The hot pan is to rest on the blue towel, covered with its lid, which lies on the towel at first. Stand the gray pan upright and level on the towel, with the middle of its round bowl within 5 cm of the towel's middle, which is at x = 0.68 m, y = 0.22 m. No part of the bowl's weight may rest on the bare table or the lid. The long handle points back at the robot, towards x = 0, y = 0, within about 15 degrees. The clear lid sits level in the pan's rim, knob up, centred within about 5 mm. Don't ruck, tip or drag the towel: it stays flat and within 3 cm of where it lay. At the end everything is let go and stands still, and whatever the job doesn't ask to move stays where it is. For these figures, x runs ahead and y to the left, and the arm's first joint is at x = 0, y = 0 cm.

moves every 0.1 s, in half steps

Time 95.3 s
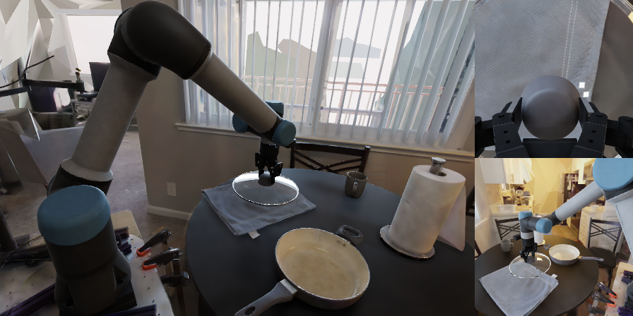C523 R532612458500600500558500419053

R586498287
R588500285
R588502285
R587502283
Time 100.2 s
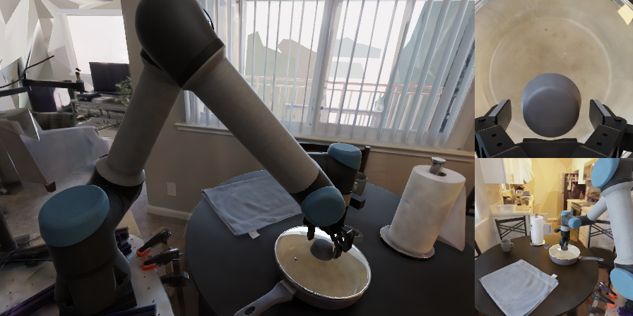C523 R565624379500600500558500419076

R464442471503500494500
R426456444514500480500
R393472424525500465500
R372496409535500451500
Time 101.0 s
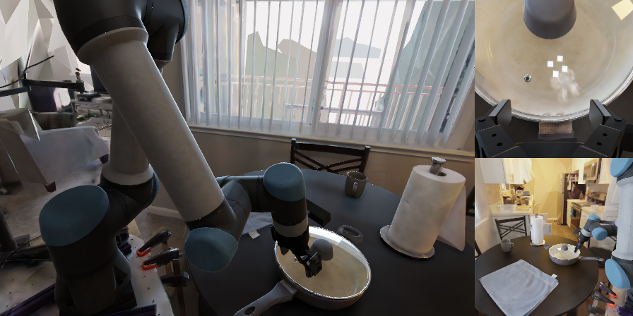C523 R543621362526594520558501419076

R419512448515500476500
R448506467508500486500
R471502481504500493500
R486500489
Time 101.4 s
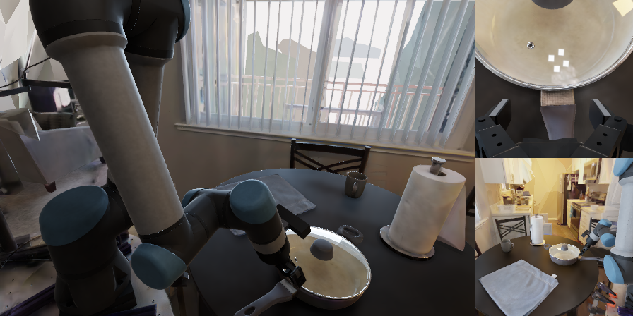C523 R533623356535590526558501419076

R494498494
hold
hold
hold
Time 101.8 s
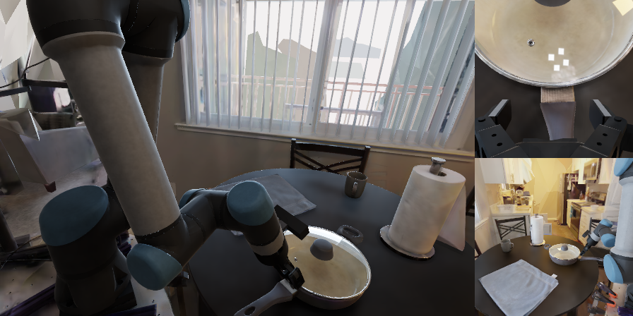C523 R533623356535590526558501419076

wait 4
R507512498501500496500
R513524498504498493500
R520556499512496484500
R524586501518492475500
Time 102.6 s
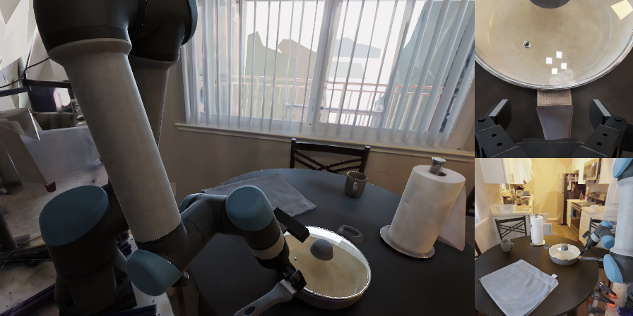C523 R534625355538588528559500419076

R521596504519492474500
R517596505519490474500
R509580505516492480500
R506562506514494483500
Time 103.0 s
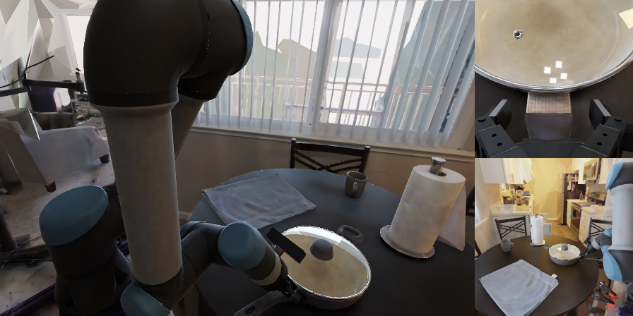C523 R537636356546581536562499421076

R502546504510496490500
R502532504507498493500
R499522504504498496500
R499514501
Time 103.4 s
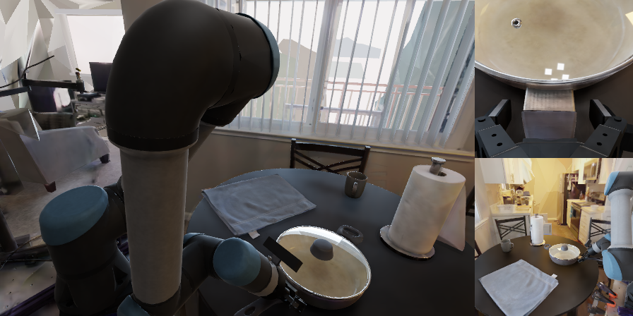C523 R537640356549578539563499422076

R499508501
R499506501
R499504501
hold
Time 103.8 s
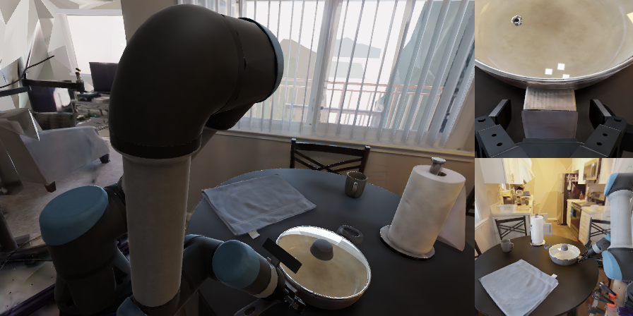C523 R537641356549577540563499422076

hold
hold
hold
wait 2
R501500499500500500460
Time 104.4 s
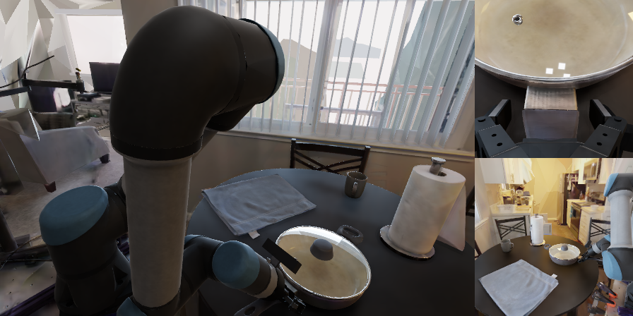C523 R537641356549577540563500423076

R501500499500500500460
R501500499500500500460
hold
R501498499500500500460
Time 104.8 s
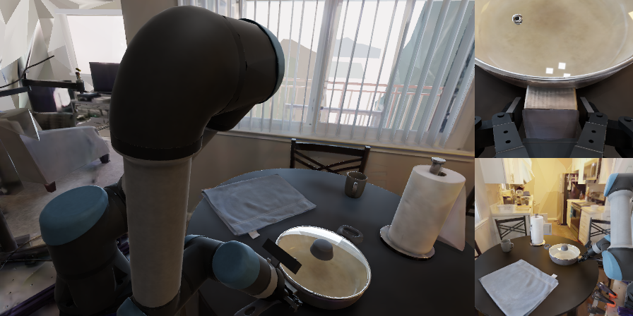C523 R537641356549578540563500423050

R501498499500500500460
R500498500500500500460
R500498500500500500460
R500492500503500497460
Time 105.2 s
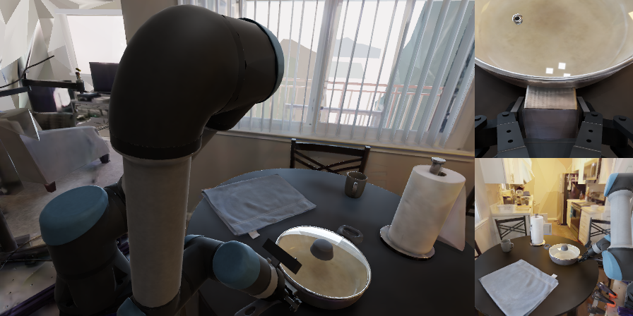C523 R537641356549578540563500423046

R500486500507500493490
R501476501508500491490
R501466501508500488490
R501452501507500490490
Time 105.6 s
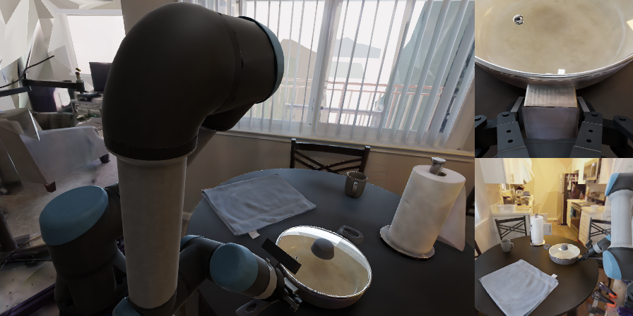C523 R537639356551575542563500422047

R500440503504500493490
R500442503
R500448503
R502462504
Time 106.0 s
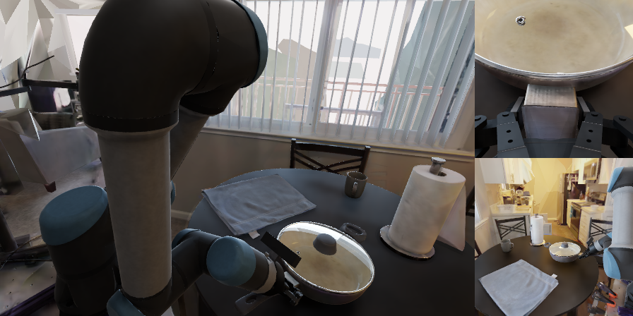C523 R537633356552574542563500422047

R502474504
R502482504
R502488504
R502490504
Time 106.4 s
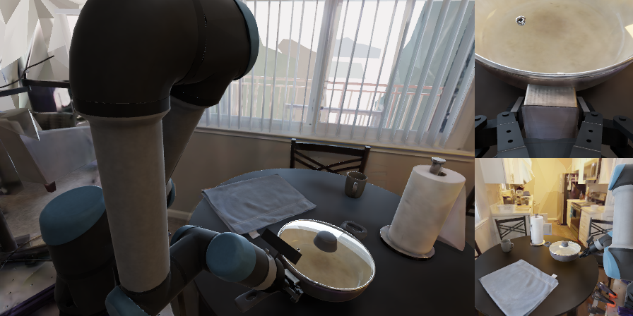C523 R537631356552574543563500422047

R502492504
R503496503
R501498501
hold
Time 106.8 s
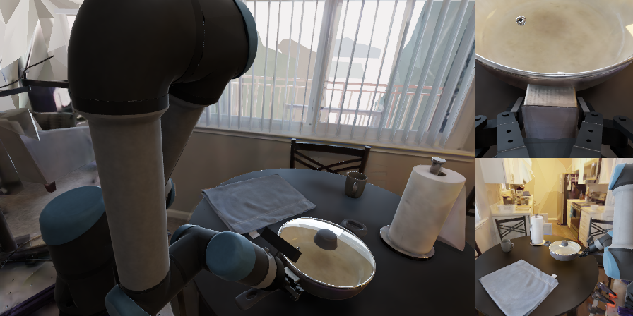C523 R537630356553573543563500422047

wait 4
R496502510
R493502519
R487500546
R481500570
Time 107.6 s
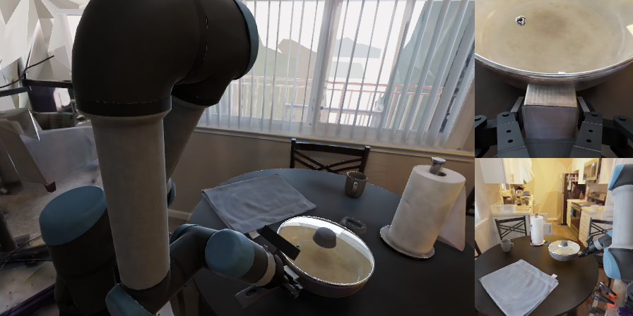C523 R537630358553573543563499423047

R470498607501498501490
R461498637501496501490
R454496665501492501490
R448496682500488500490
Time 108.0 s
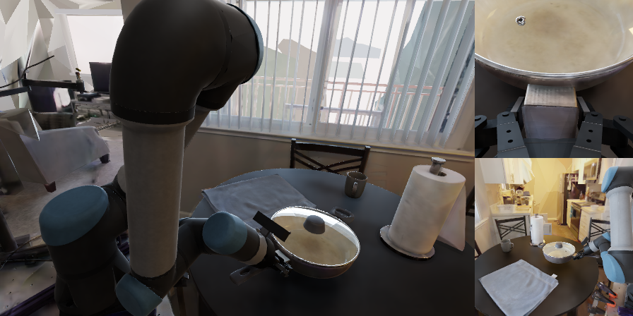C523 R533630374552573544565500424047

R445494695500486500490
R442494701500484500490
R441494705500484500490
R442494707500482500490
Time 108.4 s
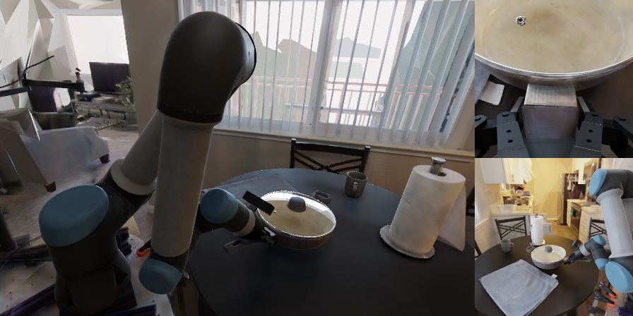C523 R527629395550573547569500427047

R442492707500482500490
R445492707500482500490
R445492707500484500490
R445492707499486499490
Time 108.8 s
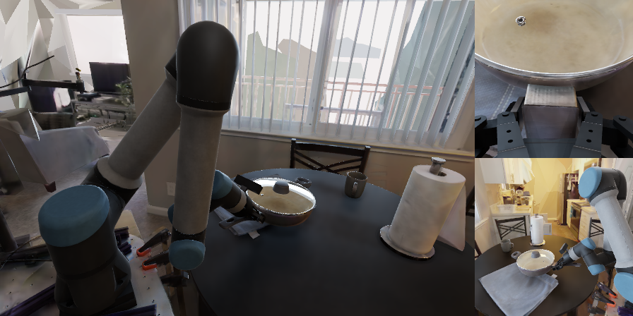C523 R520629419545573551574501433047

R447498701499488499490
R450504692500492497490
R458522664
R467538637
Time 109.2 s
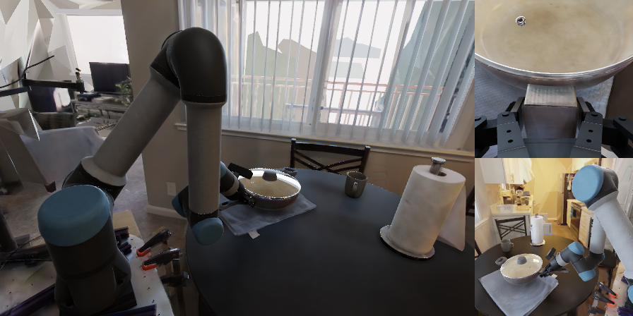C523 R513630445542573553578501437046

R477546594
R489548561
R495544534
R502538518
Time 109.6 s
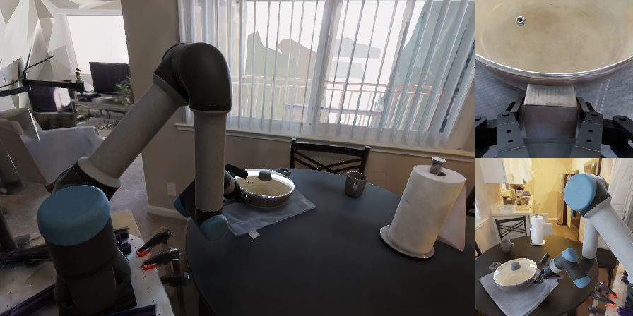C523 R510636454542573553578501438046

R503530508
R506522503
R506514503
R506510500
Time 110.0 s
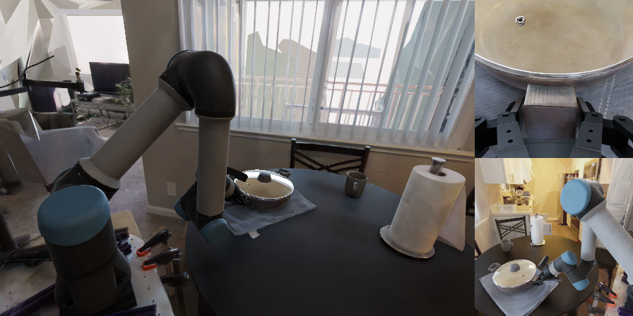C523 R510638455543573554578500438046

R504506498
R504506498
R504504498
R504504498
R503504497
R501504499
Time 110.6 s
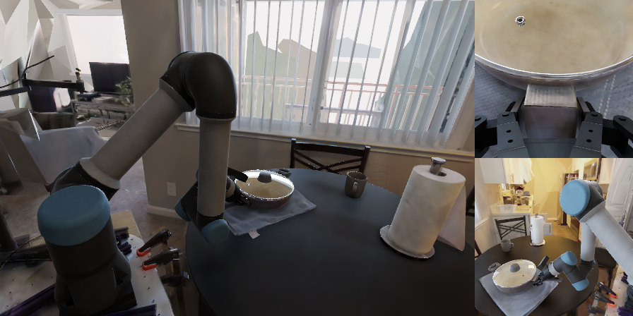C523 R511639455543573554578500437046

hold
R501502499499500501530
R501500499499500501530
R500500500500500500530
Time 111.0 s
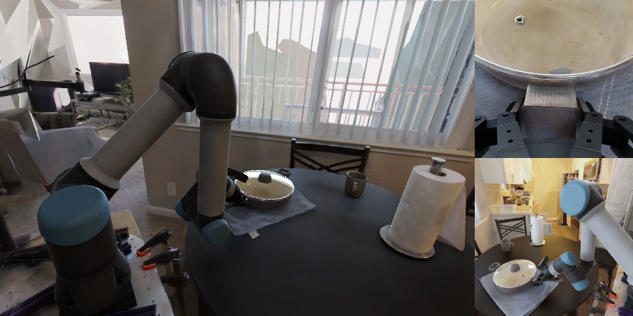C523 R511639455543573553578500437047

R500498500500500500530
R496484493500500500529
R490470488500500500514
R477434472
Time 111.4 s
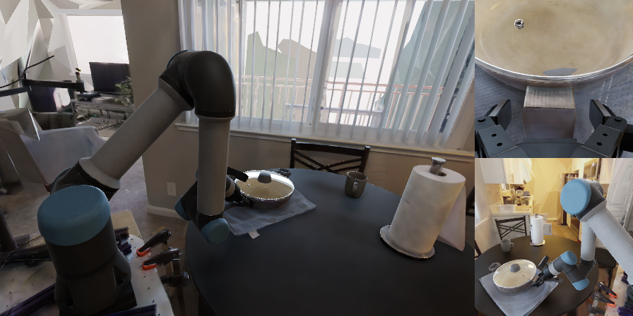C523 R511638454543573553578500437076

R463402457
R453376445
R445360436
R449376443
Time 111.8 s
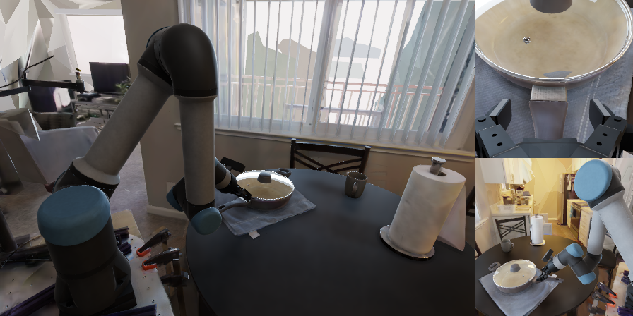C523 R506624449543573553577500437076

R456398453
R469432468
R480460481
R487480488
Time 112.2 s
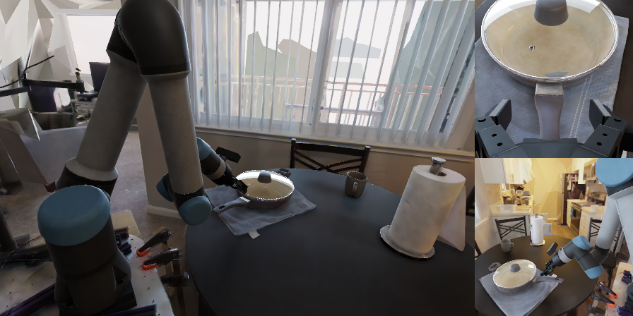C523 R503614444543573553577500437076

R491490495
R493496496
R494498497
R496500499
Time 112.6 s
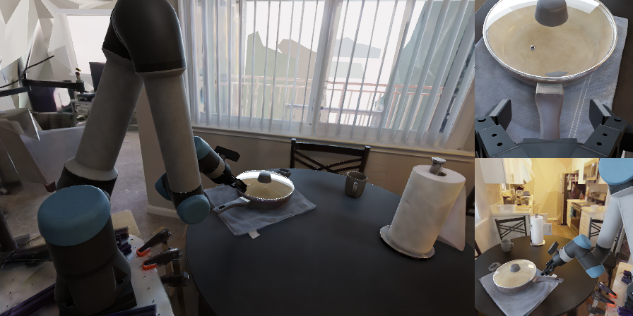C523 R502613444543573553578500437076

hold
hold
hold
hold
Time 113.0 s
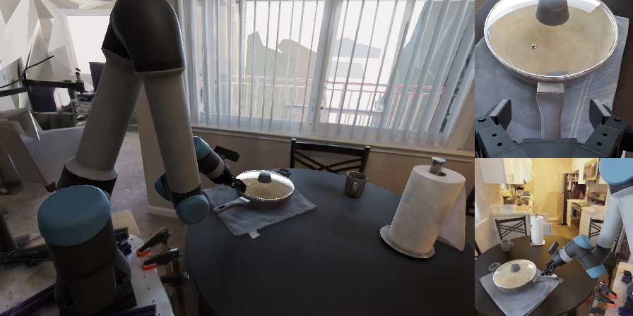C523 R502613444543573553578500437076

hold
hold
hold
hold
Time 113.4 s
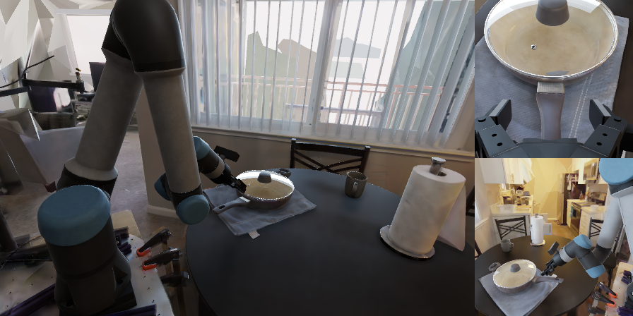C523 R502613444543573553578500437076

hold
hold
hold
hold
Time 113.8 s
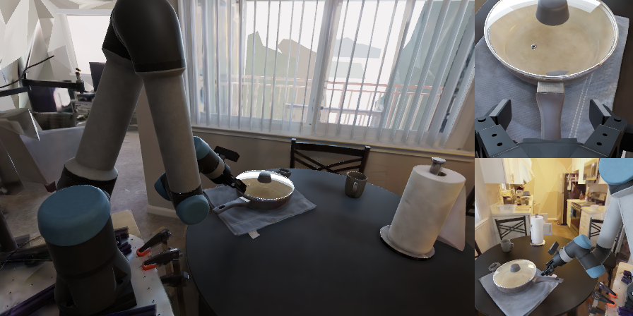C523 R502613444543573553578500437076

done
